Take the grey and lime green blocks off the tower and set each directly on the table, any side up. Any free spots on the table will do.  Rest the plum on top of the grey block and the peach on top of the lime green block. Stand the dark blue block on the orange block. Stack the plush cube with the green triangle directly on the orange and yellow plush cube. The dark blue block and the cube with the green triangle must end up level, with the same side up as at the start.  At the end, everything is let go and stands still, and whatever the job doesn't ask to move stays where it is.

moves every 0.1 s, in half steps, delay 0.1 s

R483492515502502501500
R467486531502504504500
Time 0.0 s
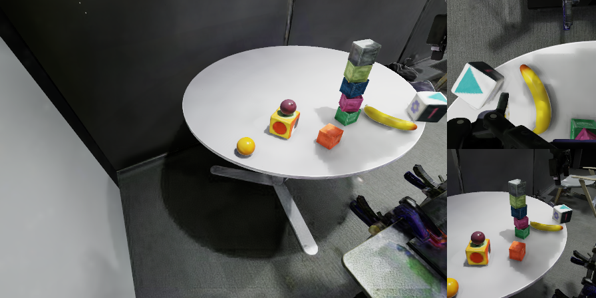C545 R629566387521597488409515462089e633451287

R430472563508512510500
R398462587509518515500
R376456609513526520500
R365456621514530523500
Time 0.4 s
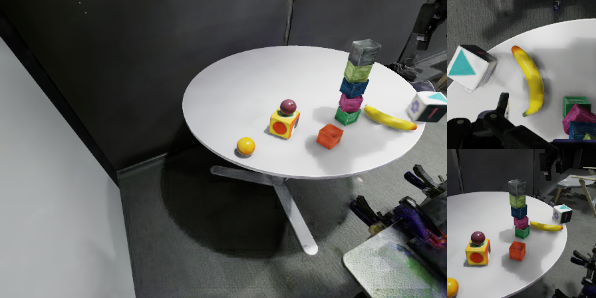C545 R618561397514599493406511469089e631451291

R372464618512528522500
R382472613511526521500
R407486593508520514500
R427498575505514510500
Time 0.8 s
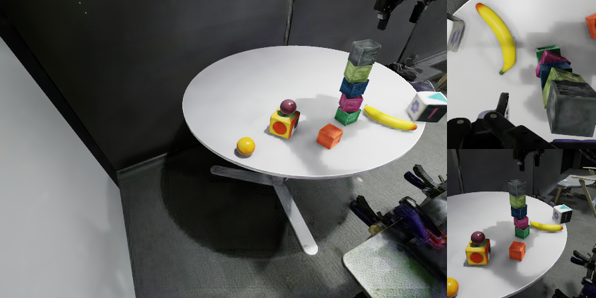C545 R601555412503600498402502481089e627453300

R455504550503510507500
R472504530502506504500
R485502517
R487498509
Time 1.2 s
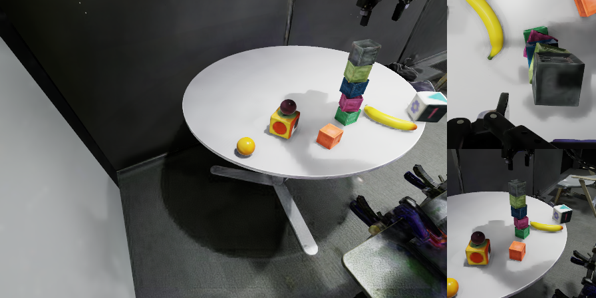C545 R596556417501600499401501483089e625455305

R489498507
R489498507
R490498505
R493500503
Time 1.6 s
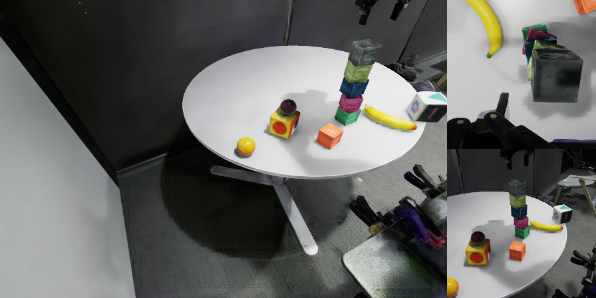C545 R596555417501600500401501484089e625455306

R496502502
hold
hold
hold
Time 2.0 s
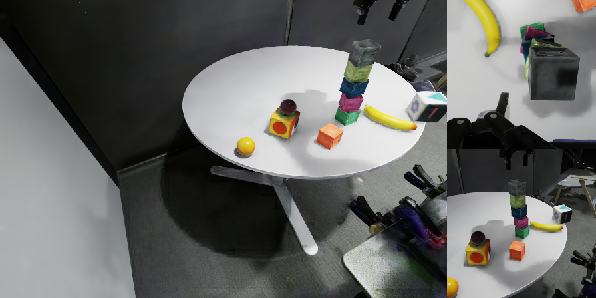C545 R595555418500600500401500485089e624455306

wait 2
R498518496
R494540494
R494566491
R496584488
R499584487
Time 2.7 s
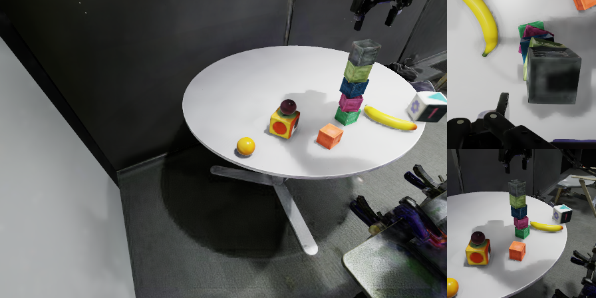C545 R594562418500600500401500485089e624456308

R500576488
R502556489
R501542491
R501524491
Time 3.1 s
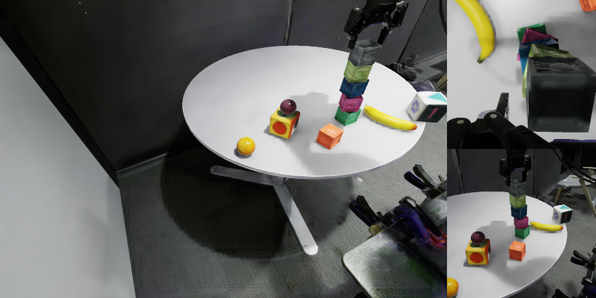C545 R594573418501600500401501485089e622458312

R502510489
R502504489
R502500489
R502500489499500502460
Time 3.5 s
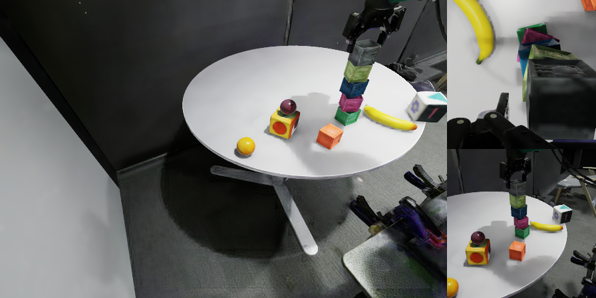C545 R594574418501600500401500485089e622458313

R502500489499500502460
R502500489500500500460
R504500490500500500460
R503496492500500500460
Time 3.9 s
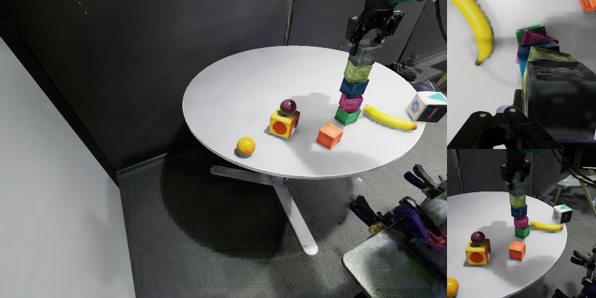C545 R594575417500600499401500485055e622458313

R501494494500500500460
R503494495500500500460
R502496497500500500460
R501496498
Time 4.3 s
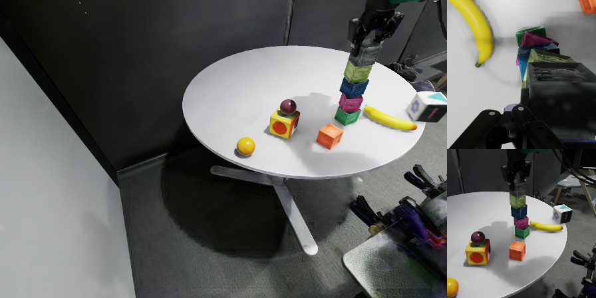C545 R594574417500600499401500485055e622458312

hold
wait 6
R499478502
R499458502
R474434515
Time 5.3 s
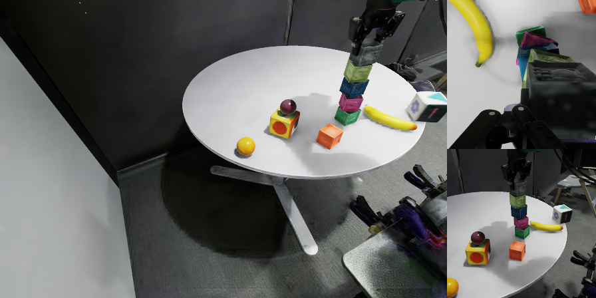C545 R594573417500600500401500485054e622458311

R448416527
R408440549
R378472568
R368536576
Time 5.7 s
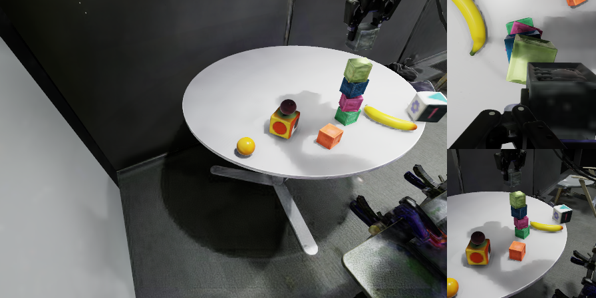C545 R586562420499600501401499485054e621458311

R371592582
R395642578496500495490
R413666575496502495490
R433678569
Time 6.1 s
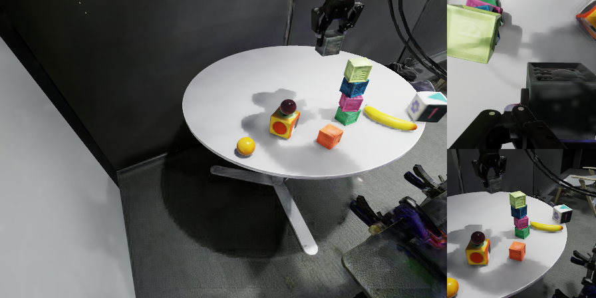C545 R568571426499600500401499484054e614465322

R447680562
R459674550
R468670544
R476652535
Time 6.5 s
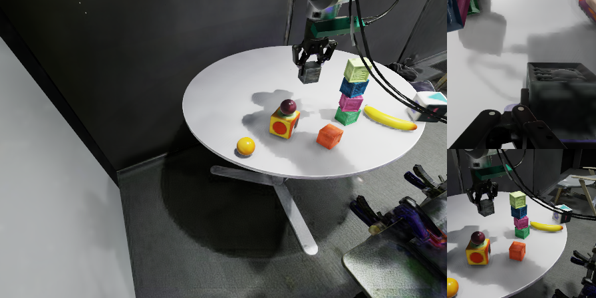C545 R560600432499600498401499485054e606480336

R481640531
R486616527
R488600523
R492578521
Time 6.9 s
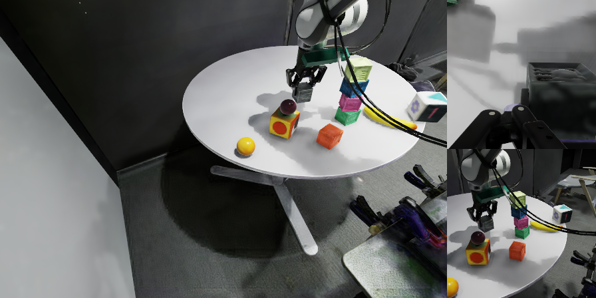C545 R559617433500600498401499485054e603489342

R493562519
R492546516
R495546511
R498552511
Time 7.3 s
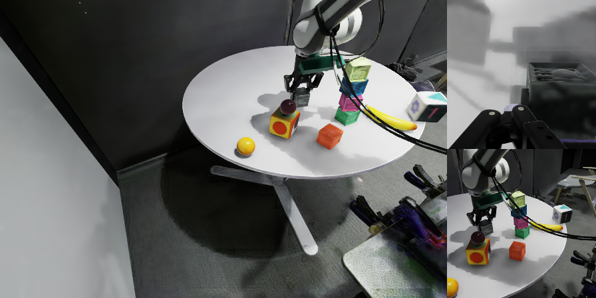C545 R558621435499600499401499485054e602493344

R499556509
R500556507
R501556506
R501556506
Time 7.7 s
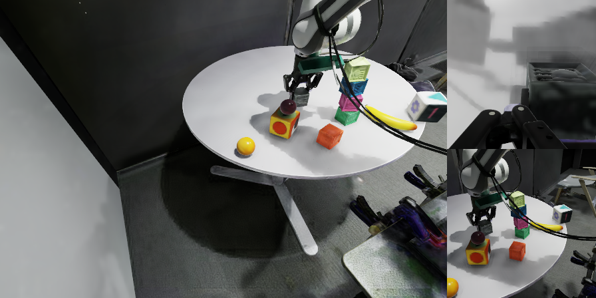C545 R558621435499600499401499485054e602493344

R502556504
R502556504
R502556504
R502556504
R502556504
R502534504
R502512504
R502486504
R503460502
R494448501499510497490
R487446499499522497490
R480464495498538496490
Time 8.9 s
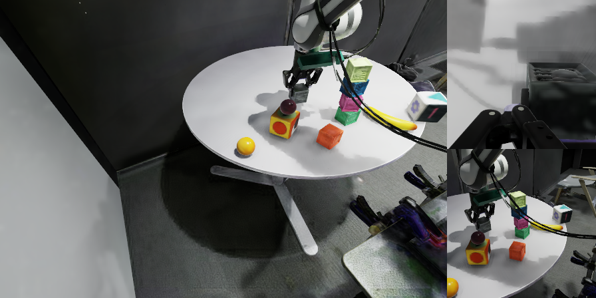C545 R557616437499600501401499488054e602492343

R472486492496548495490
R471508494496554495490
R471520498496556495490
R476542501498548496490
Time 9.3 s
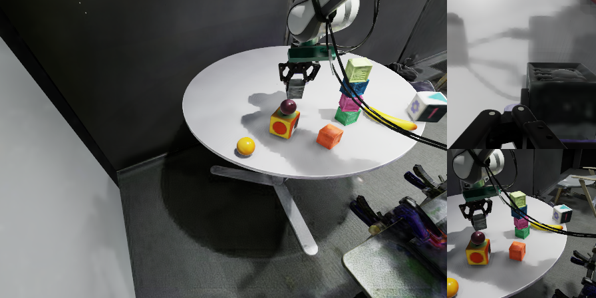C545 R552612436498600501401498512054e600490341

R480562506498542496490
R490578508498526496490
R494588513499516497490
R498578515499508497490
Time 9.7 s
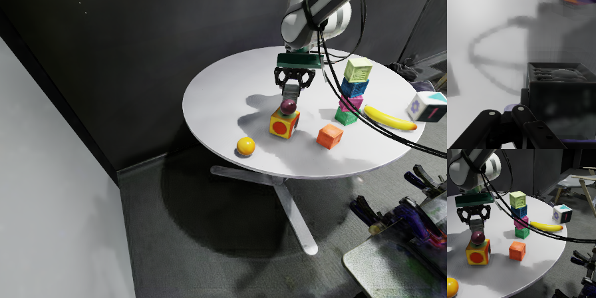C545 R549619434499600499405499531054e596494342

R498564518
R497548517
R497536517
R496526514
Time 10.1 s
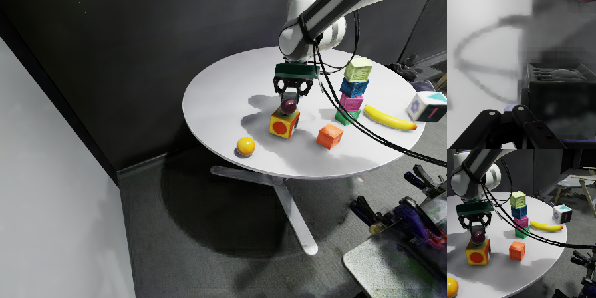C545 R549625434499600498405500532054e595498343

R497522512
R499518513
R498518511
R498518511
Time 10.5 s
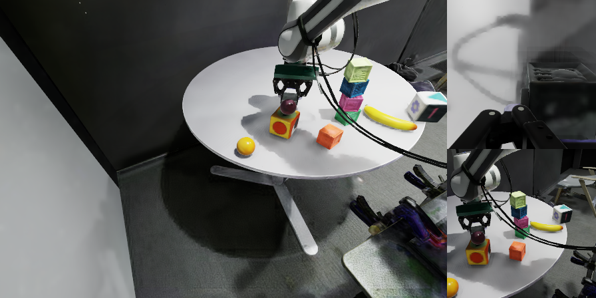C545 R549626435499600498405500533054e595500344

R499514506
R498508503
hold
hold
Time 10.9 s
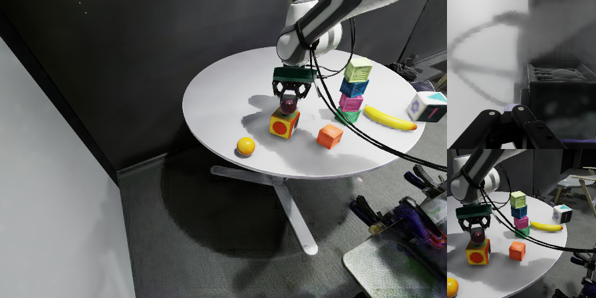C545 R549628436500600499406500533054e594502344

hold
hold
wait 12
R501498498500500500534
R501498498500500500534
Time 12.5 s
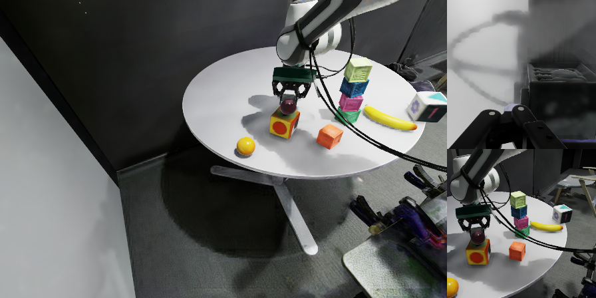C545 R549628436500600499406500533054e594502344

R501498498500500500534
R501498498500500500526
R501498498500500500517
R501498498500500500507
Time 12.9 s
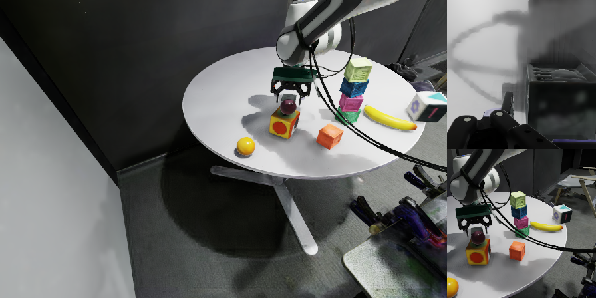C545 R549628436500600499406500533085e594502344

hold
hold
hold
hold
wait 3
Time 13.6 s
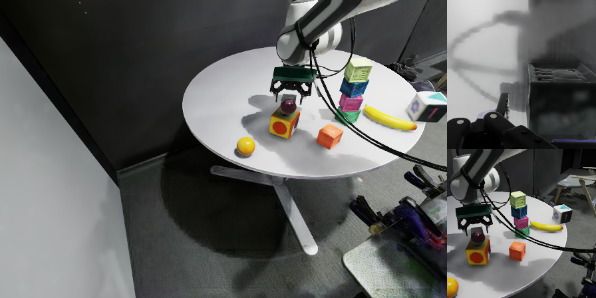C545 R549628436500600499406500533089e594502344

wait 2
R500478500
R500458500
R496434488
R494420472
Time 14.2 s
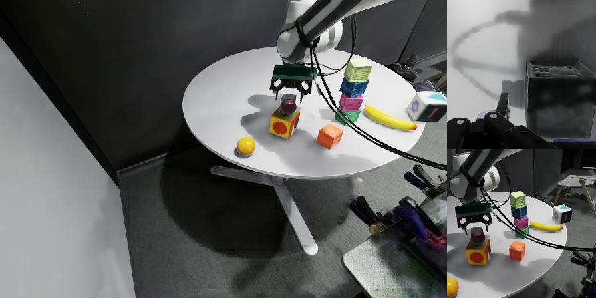C545 R548624437499600500406499533089e594498343

R487404433
R481394401
R478386373
R478382357
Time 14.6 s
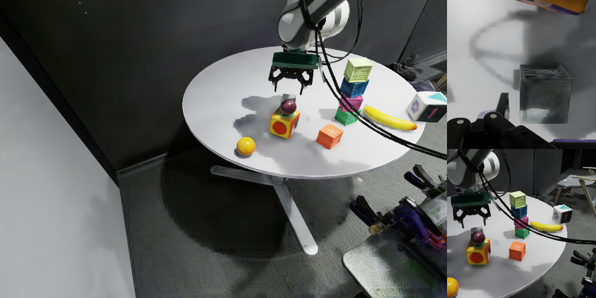C545 R545612430498600501406498533089e595489337

R485392361497498493500
R495404372499498494500
R502430398
R508452423
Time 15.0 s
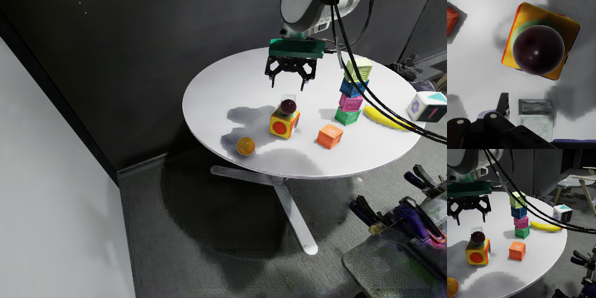C545 R539597412498600500405498532089e598474325

R511474455
R513488480
R509496496
R506498506
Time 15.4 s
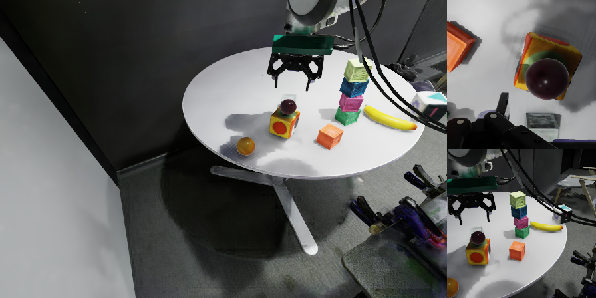C545 R540592403498600499405499533089e600468318

R504498509
R501496513
R500496512
R498496511
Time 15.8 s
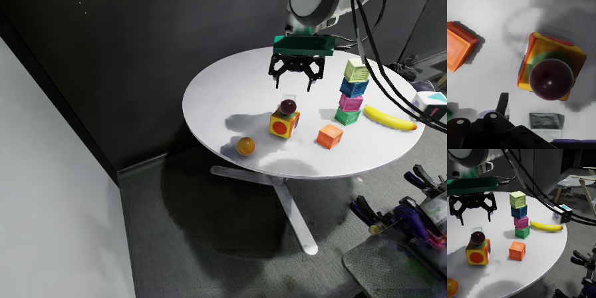C545 R541593403499600499405500532089e601468318

R497496508
R497498505
R498500503
hold
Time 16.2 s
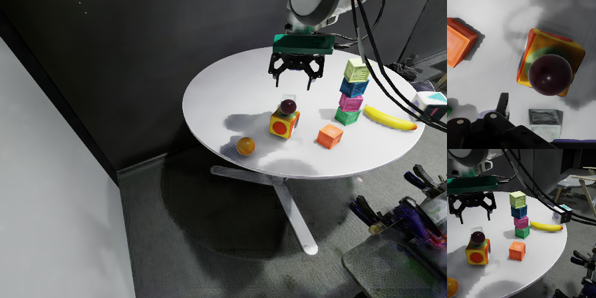C545 R540592404499600500405499532089e601468318

hold
hold
hold
hold
hold
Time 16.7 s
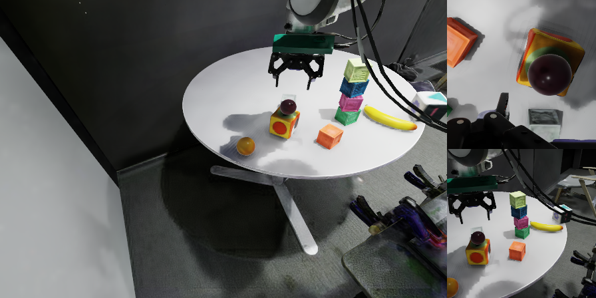C545 R541592404500600500405500532089e600468318

R499504502
R499504502
R497504501
R499502502
hold
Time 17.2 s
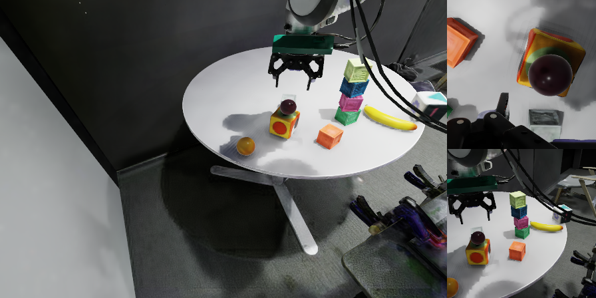C545 R540592404500600500405500532089e600468319

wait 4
R497520498
R495538497
R493564496
R491580499
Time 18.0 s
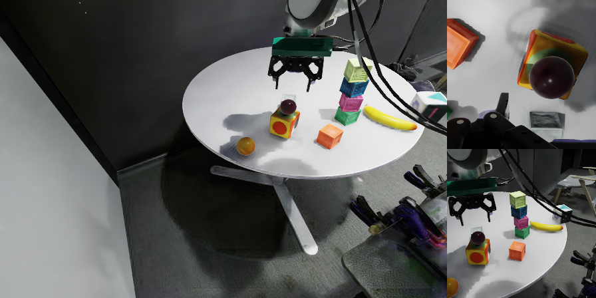C545 R541595403501600499405501532089e599469319

R492582502
R491576504
R491558504
R488542504
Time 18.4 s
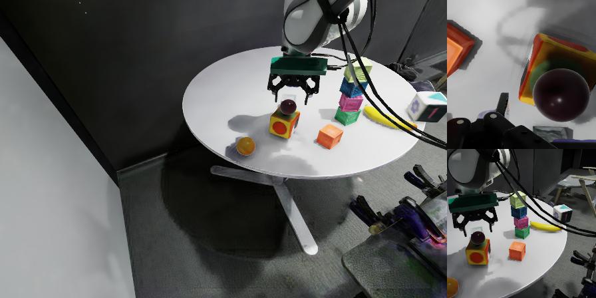C545 R541606403502600499405503532089e596474323

R486524503
R486510503501502506500
R486502503501502506500
R487500501501502506500
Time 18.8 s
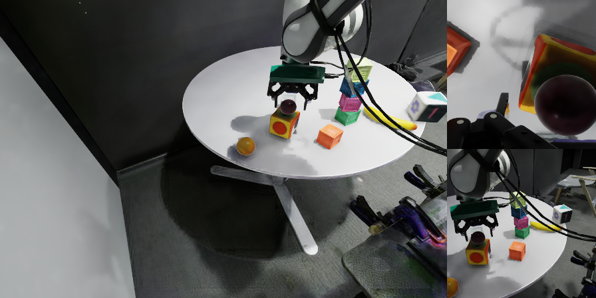C545 R541610403503600499405503532089e594476325

R488500500501502506460
R488502500501502506460
R489502498501502506460
R492502497500500504460
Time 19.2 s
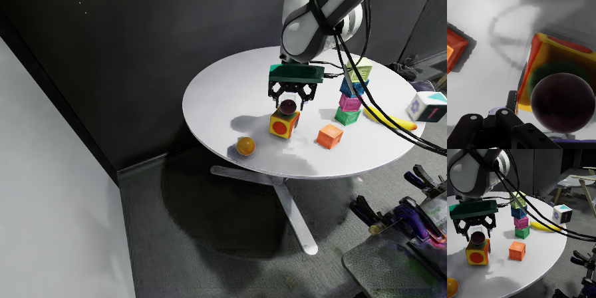C545 R540610404501600499405501533065e594476325

R497502498501500503460
R501502498501500503460
R504502498499500502460
R504502498500500500460
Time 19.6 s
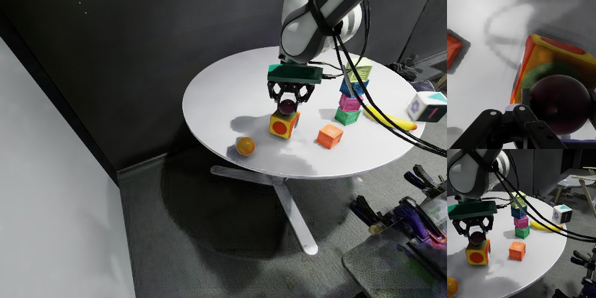C545 R539610404500600500406500533053e594476325

R505502496500500500460
R505502496
R505502496
R505500496
R505500496
R505500496
R505500496
R505500496
R505500496
R505500496
R505500496
R505500496
R505500496
R506482499498498499490
R506462501498496499490
R516454536498476499490
